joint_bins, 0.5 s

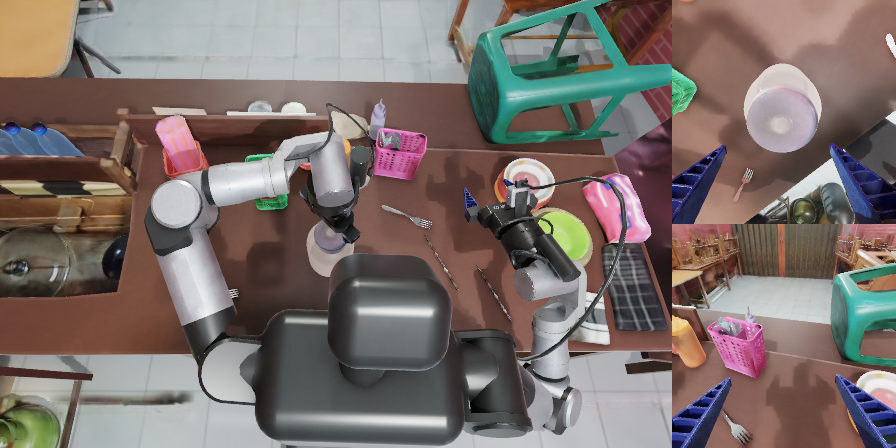R joints 5 -38 -30 -136 -59 57 -94, 437 -324 263, 92 25 -29, 26 -97 0, 103. L joints -106 51 -69 -103 105 93 55, 332 59 244, 3 -3 -100, -70 -71 0, 103. Camera -18 41 1144, 37 0 -93, 2 -100 1

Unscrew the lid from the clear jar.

128 128 128 128 128 128 128 255 115 120 113 142 138 125 129 255
